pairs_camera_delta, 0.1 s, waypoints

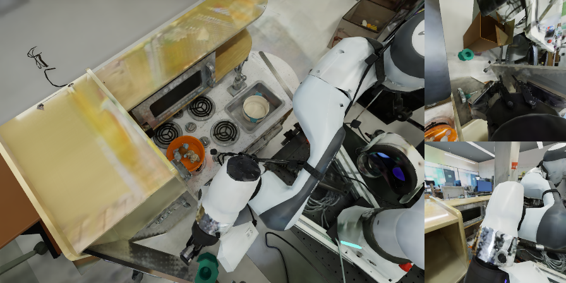R -58 315 631, -34 78 53, -56 28 -78, 30. Camera 973, 0 -33 -95

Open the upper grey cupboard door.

position x=-2 y=+6 z=+0 rotation rx=-0.5 ry=+1.2 rz=+0.2
